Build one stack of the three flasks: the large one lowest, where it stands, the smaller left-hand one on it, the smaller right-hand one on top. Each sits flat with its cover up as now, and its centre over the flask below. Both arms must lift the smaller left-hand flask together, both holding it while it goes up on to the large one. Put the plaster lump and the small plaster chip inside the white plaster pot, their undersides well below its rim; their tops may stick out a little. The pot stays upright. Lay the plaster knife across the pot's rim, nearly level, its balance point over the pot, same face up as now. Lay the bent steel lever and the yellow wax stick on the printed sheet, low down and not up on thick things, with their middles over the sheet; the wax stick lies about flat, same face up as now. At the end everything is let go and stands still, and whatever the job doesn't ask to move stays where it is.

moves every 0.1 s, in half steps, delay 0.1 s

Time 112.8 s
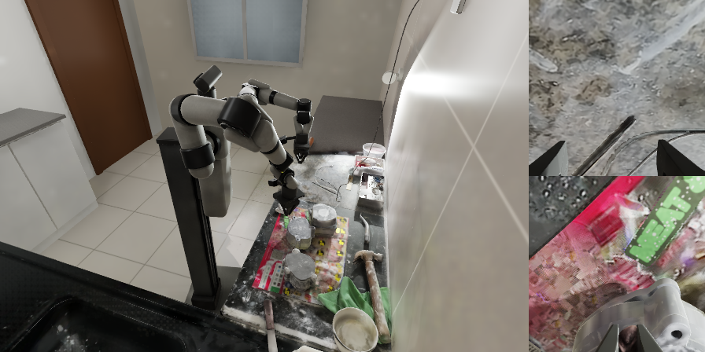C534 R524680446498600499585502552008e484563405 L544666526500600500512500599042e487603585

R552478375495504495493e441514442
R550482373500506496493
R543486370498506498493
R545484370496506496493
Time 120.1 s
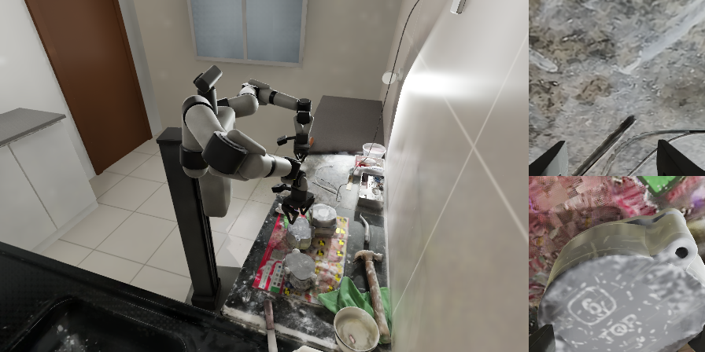C534 R531677444500600495567504574069e480577390 L544666526500600500512500599042e487603585

R462504637500482504511
R461504635500482504508
R466502625502482504509e575550552
R467502611502484504506e565550553
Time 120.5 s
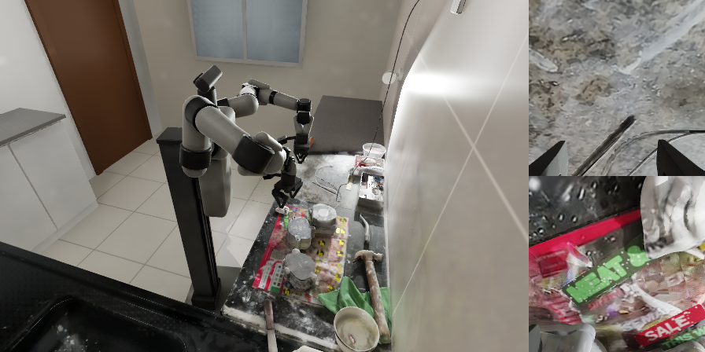C534 R523679470499600495559505581081e495583399 L544666526500600500512500599042e487603585

R477504577500490502506
R486500554500492500500
R501500522
R508500503
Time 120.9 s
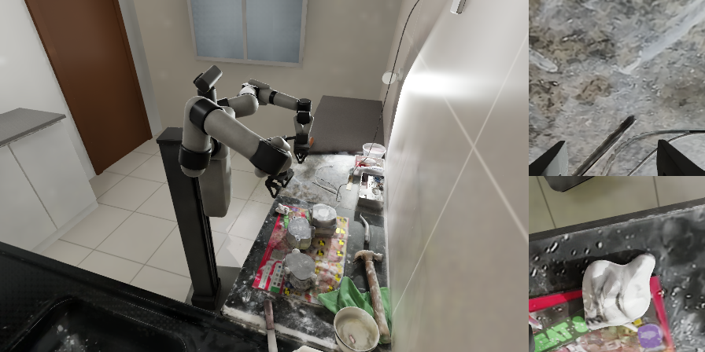C534 R518680485497600497552505585087e504590407 L544666526500600500512500599042e487603585

R510500497
R509498495
R509498495
R510498497
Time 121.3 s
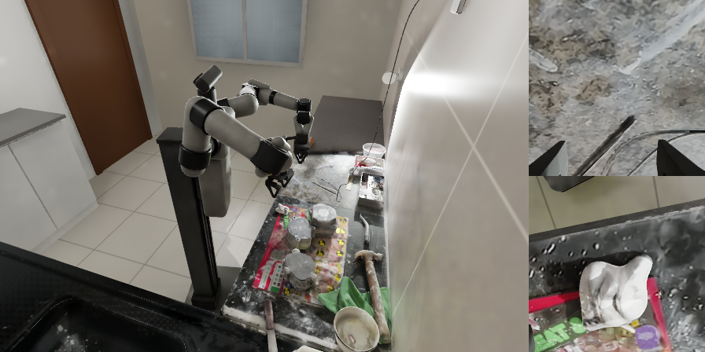C534 R518680485497600496552505585087e504590407 L544666526500600500512500599042e487603585

R506500499
hold
hold
hold
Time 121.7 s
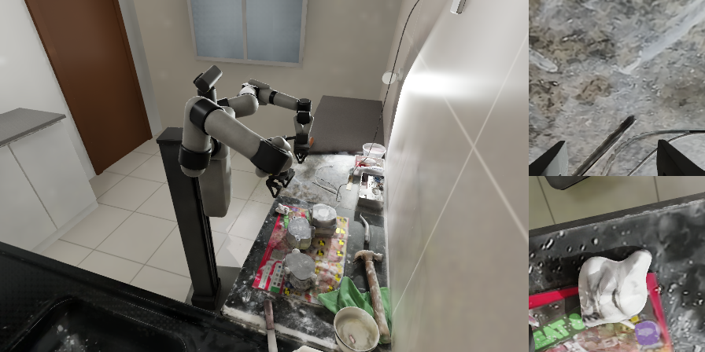C534 R519680485497600496553505585087e504590407 L544666526500600500512500599042e487603585

R505512493500502500495
R510526485500504500495
R517554472500506500494
R516574464502508502494
R509576473502506502495
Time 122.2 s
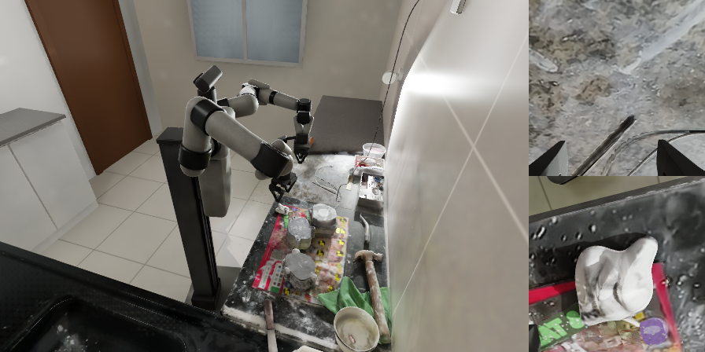C534 R522688480498600495556506583078e504594407 L544666526500600500512500599042e487603585

R501566490502502502494
R494546503502500502494
R495530509504498500494
R497520506504498500495e500524498
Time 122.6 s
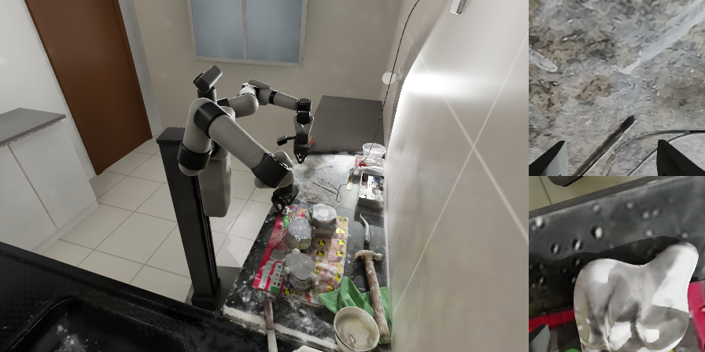C534 R523697478497600495558506582071e505599407 L544666526500600500512500599042e487603585

R496522504e500524498
R492516503
R494512499
R494512499500500502495
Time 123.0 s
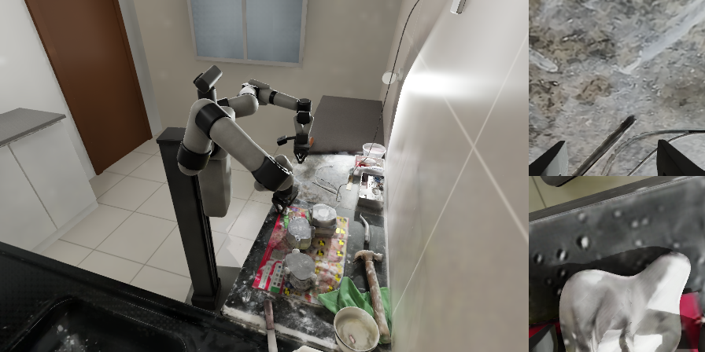C534 R524699479498600496557505582065e505602406 L544666526500600500512500599042e487603585

R494512499500500502495
R494512497500500502494
R491510495498500502494
R491510495498500502495
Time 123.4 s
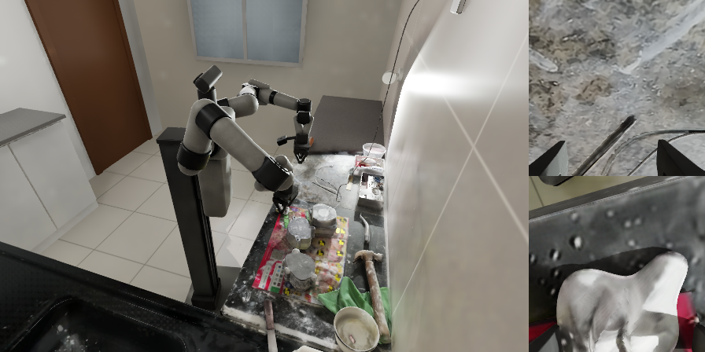C534 R524699479499600496557504582058e505602407 L544666526500600500512500599042e487603585

R489510495500500504494
R489510495500500504494
R489510493498500502494
R489508493498502502494
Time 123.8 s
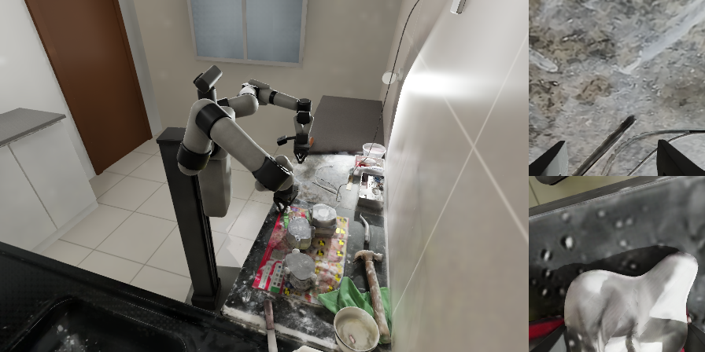C534 R525699480499600497557503582052e505602407 L544666526500600500512500599042e487603585

R489508493498500504495
R487508493498500504495
R489508491498500504507
R489508491
R489508491
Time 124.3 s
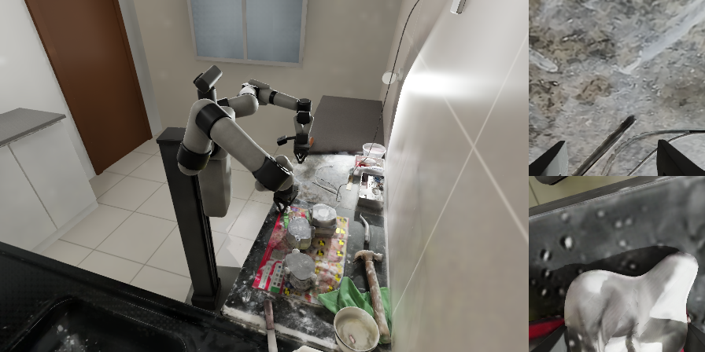C534 R525699480499600497557503582052e505602407 L544666526500600500512500599042e487603585

R489508491
R489508491
R489508491
R489508493
R489508493
R489508491
R489508491
R489508491
R489508491
R489508493
R494506497
R498504500
R498500500
R500498498
R500482498
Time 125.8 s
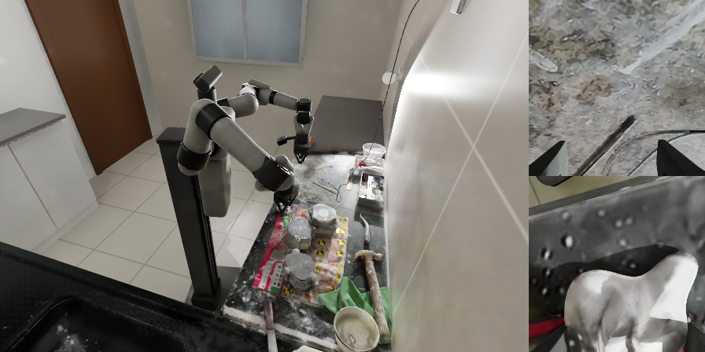C534 R525699480498600497556504582052e505602407 L544666526500600500512500599042e487603585

R500466498
R498432498
R502402502
R515404476500502496500
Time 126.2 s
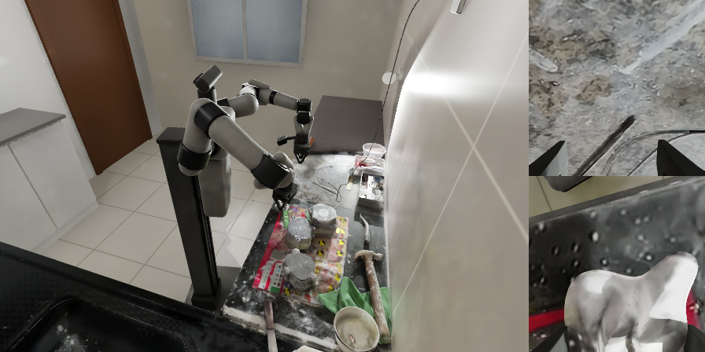C534 R523692479495600496557506582052e503598405 L544666526500600500512500599042e487603585

R516424448
R525456404498506496500e432460435
R531474384500508496500e421470431
R539486367497510494500
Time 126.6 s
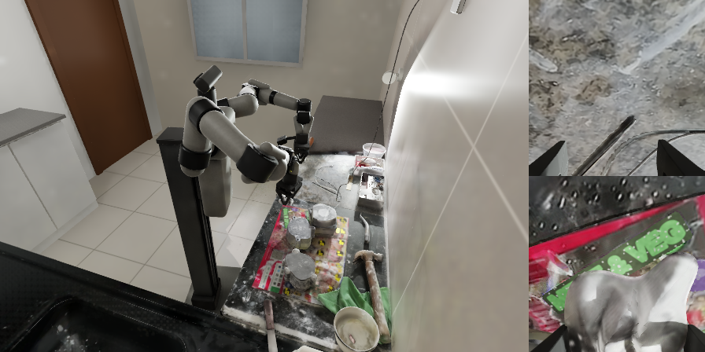C534 R527680467497600496558505581052e494588396 L544666526500600500512500599042e487603585

R539490365497510494500
R547490364499510492500
R546488362499510492500
R547484366499508492500e440492471
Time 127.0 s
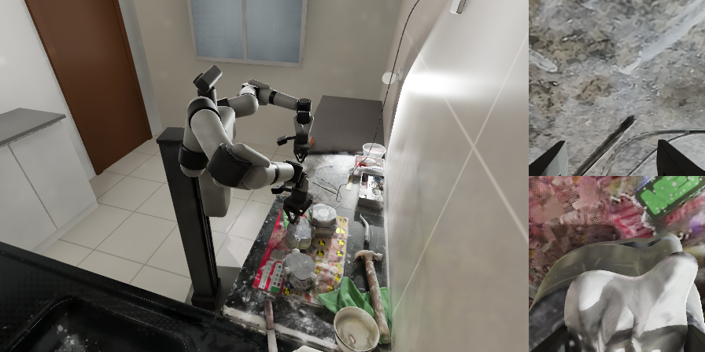C534 R532680440497600495563506577052e479583387 L544666526500600500512500599042e487603585

R545484366499508492500e451500474
R541492364499510494500
R530500364498510496500
R539492369497508494500
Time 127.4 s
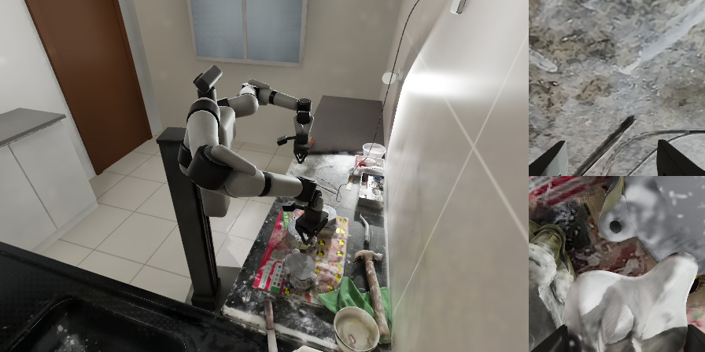C534 R541679409500600493568505573052e471582382 L544666526500600500512500599042e487603585

R543486370499506492500
R543488368499506492500
R537494369499508494500e509530487
R540494373500508496500e519540488
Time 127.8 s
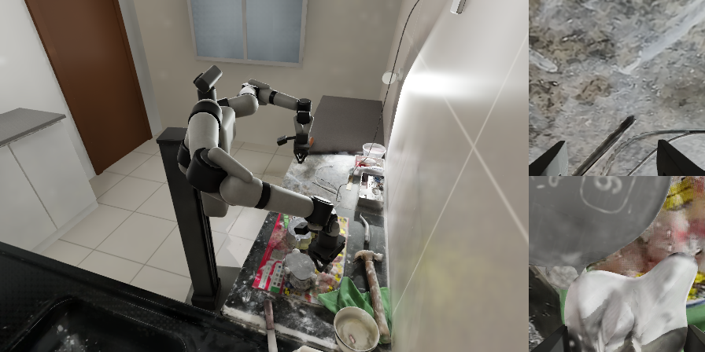C534 R548676385504600492571503570052e470583381 L544666526500600500512500599042e487603585

R534498375500506496500
R527506372500506498500
R537502385502506496500
R538502425502504496500
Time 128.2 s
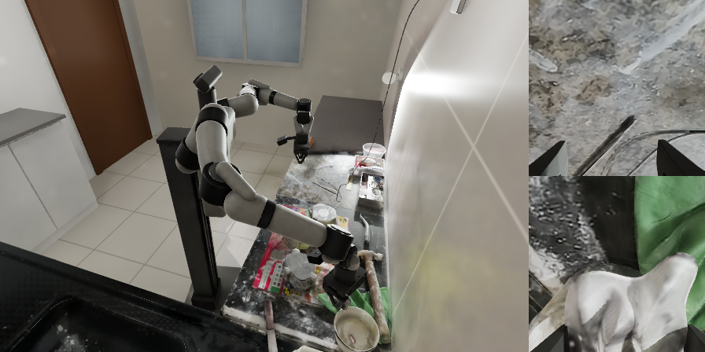C534 R553676356505599490576503565052e476591380 L544666526500600500512500599042e487603585

R526512467
R524514485504498496500e531540508
R522512477e533540510
R512522482
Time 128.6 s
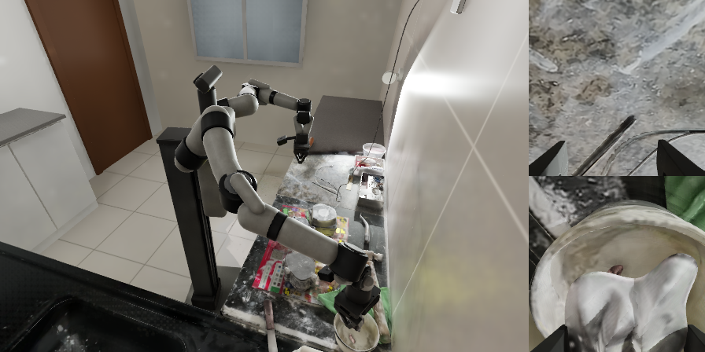C534 R558677345507599490577501564052e485599382 L544666526500600500512500599042e487603585

R508536497
R514542514
R513536509
R511530505
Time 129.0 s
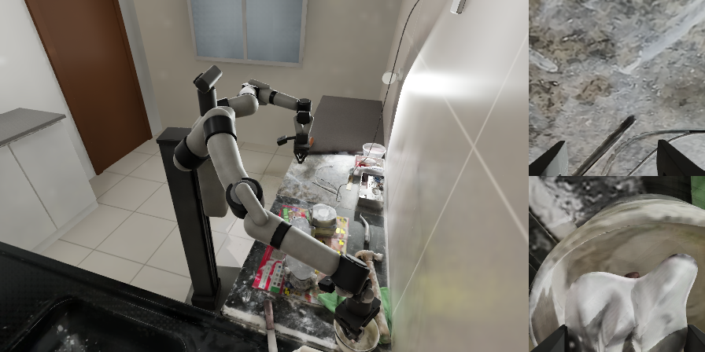C534 R558684342506599489577502564052e489606384 L544666526500600500512500599042e487603585

R509530507
R509526509
R509518507
R511506505502500498514
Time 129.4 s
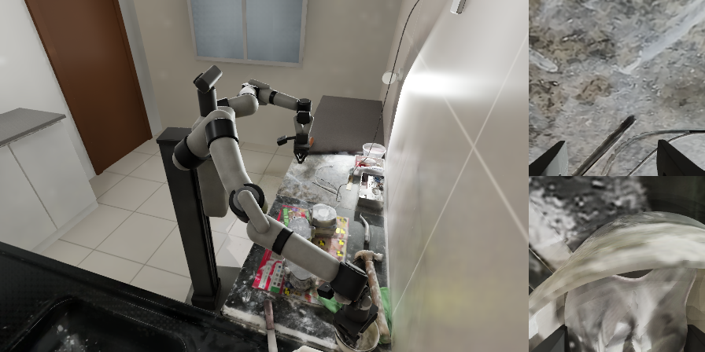C534 R558690342506599490577502564052e491610385 L544666526500600500512500599042e487603585

R511498505502500498508
R511494505e496506498
R508494503e493504495
R506496503
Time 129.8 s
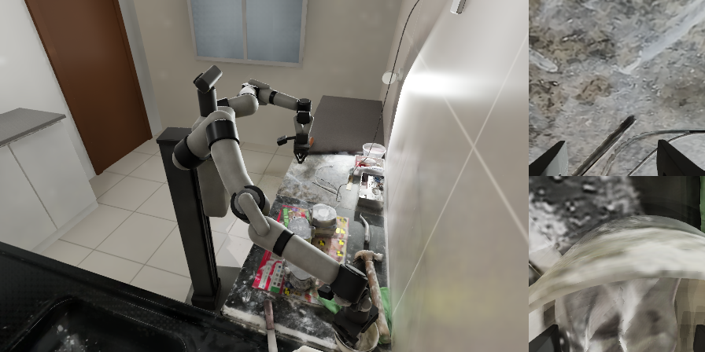C534 R559691343507599491578501563061e492612386 L544666526500600500512500599042e487603585

R506494503
R508492501
R505492495
R502496498
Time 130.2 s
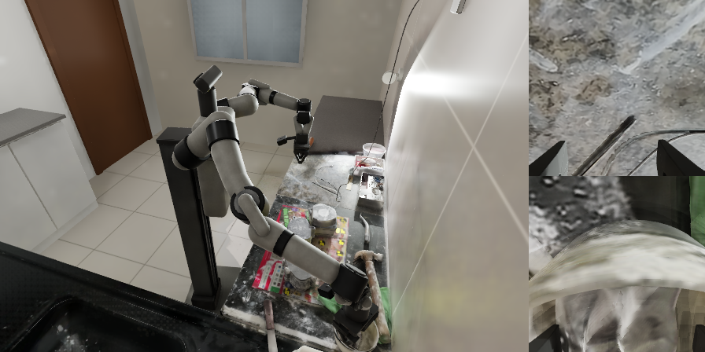C534 R559691344507599491577500564061e491612386 L544666526500600500512500599042e487603585

hold
hold
hold
hold
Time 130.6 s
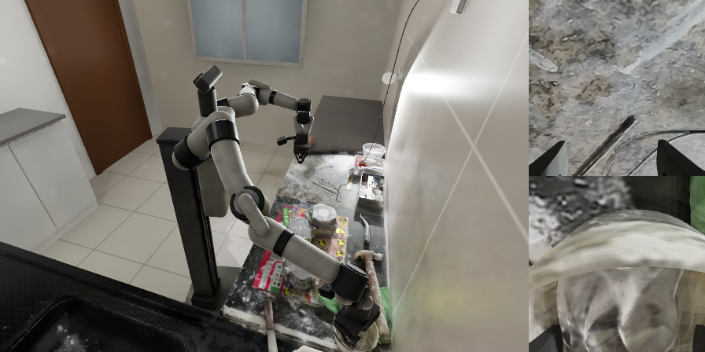C534 R560691343507599491577500564061e491612386 L544666526500600500512500599042e487603585

R500486500
R500470500
R498436496
R501402492
R483404492498508496500e438432465
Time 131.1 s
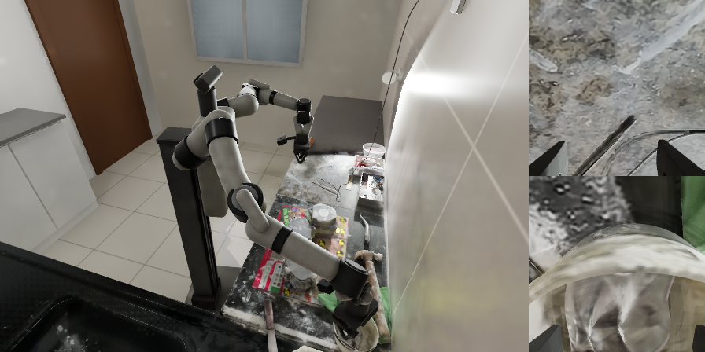C534 R558685346505600493576501565061e488607384 L544666526500600500512500599042e487603585

R459424495500516496500e415432460
R412466504502526502495
R380496504503536506495
R369502513504540504494
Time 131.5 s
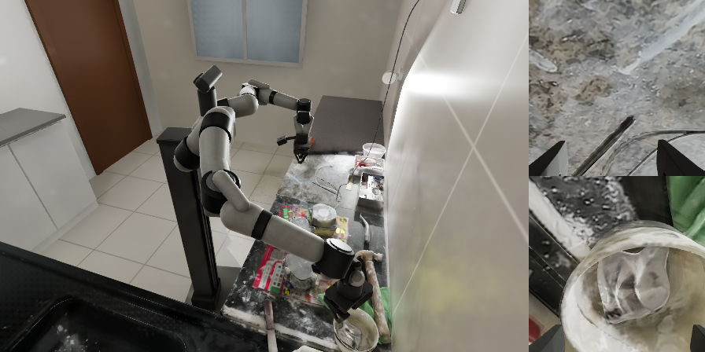C534 R548674349505600493584500555057e472593378 L544666526500600500512500599042e487603585

R371502515504542500500
R373498519504542498494
R374502523506542499495
R390504521504536500494
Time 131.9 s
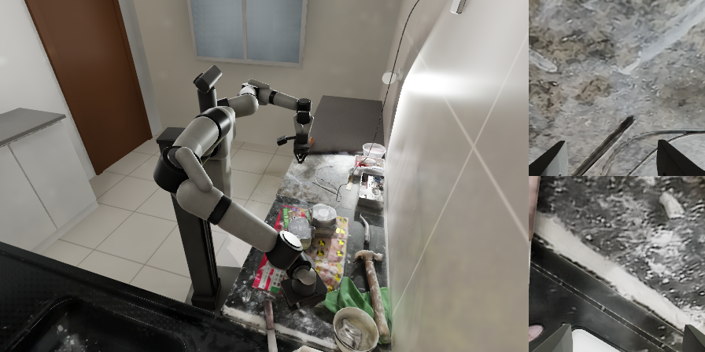C534 R521678355499600497596502529050e452579378 L544666526500600500512500599042e487603585

R405502517504532498500
R437498511502522498500
R458496503502516498500
R488494497500508496500e497482506
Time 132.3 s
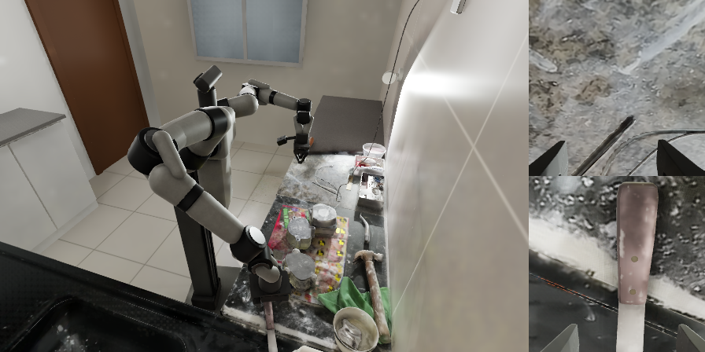C534 R502680359497600500599503510045e441571383 L544666526500600500512500599042e487603585

R504496500e504488502
R494506497
R486510500
R501498494
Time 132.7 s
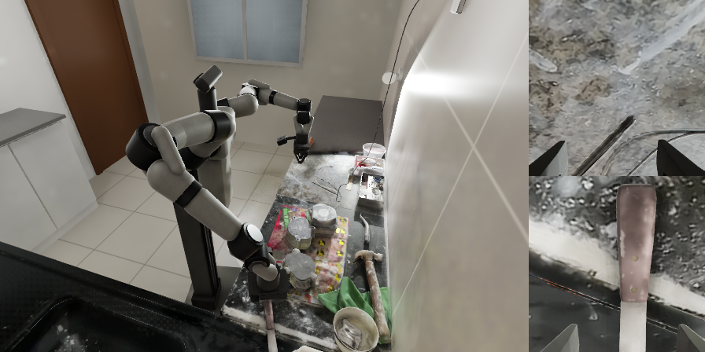C534 R502679359498600500600502509045e441569383 L544666526500600500512500599042e487603585

R506498495
R504498496
hold
hold
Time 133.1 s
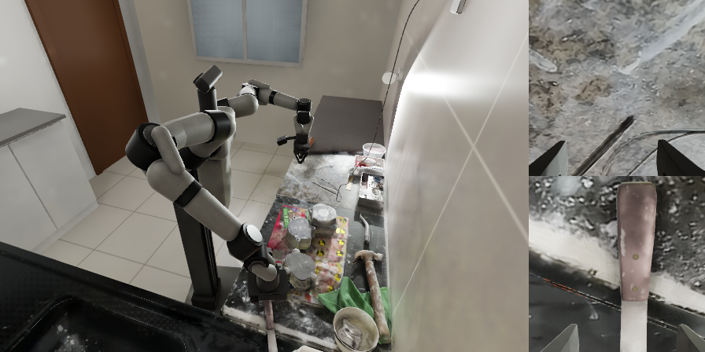C534 R502679359499600500600501509045e441569383 L544666526500600500512500599042e487603585

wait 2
R504514496
R505526493
R506554485
R512576482
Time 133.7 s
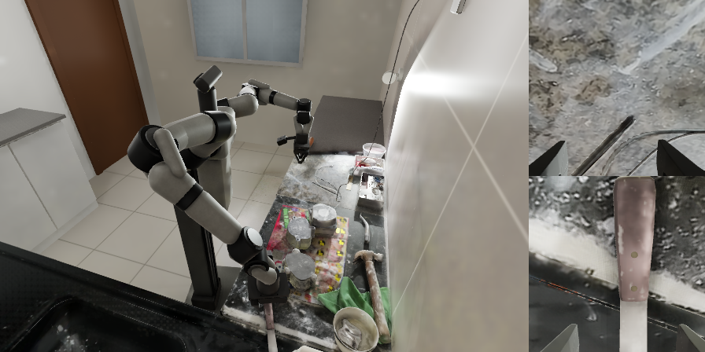C534 R502681358500600500600500508045e442571382 L544666526500600500512500599042e487603585

R507580489
R504572500
R502548502
R500532498
